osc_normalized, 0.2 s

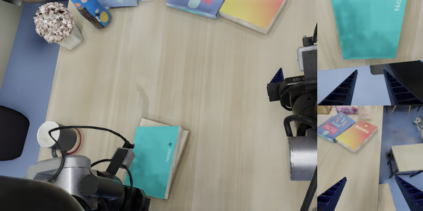R 442 -221 137, 80 12 -59, 15 -99 0, 103. L 130 166 68, 1 0 -100, -11 -99 0, 56. Camera 150 -202 866, 25 38 -89, 11 -93 -36

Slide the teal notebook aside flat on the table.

[0.000, 0.000, 0.000, 0.000, 0.000, 0.000, -1.00, -0.018, -0.010, -0.020, -0.001, 0.000, 0.002, -0.07]
